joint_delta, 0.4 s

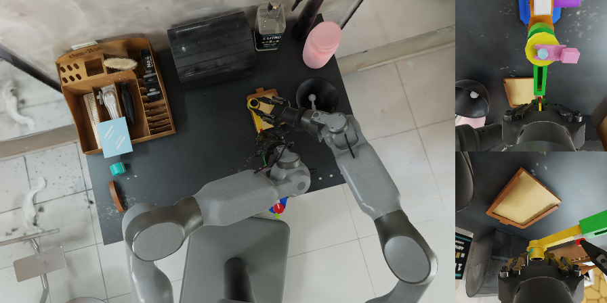R joints 43 70 -103 56 -78 7 38, 714 59 110, 31 77 -56, -92 38 0, 37. L joints 127 82 -91 -82 7 5 71, 622 25 116, 50 20 -84, -38 93 -1, 7. Camera 421 114 1150, 12 1 -99, 14 -99 1

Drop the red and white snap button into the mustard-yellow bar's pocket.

R500500500500500500500487 L500500500501500499500513
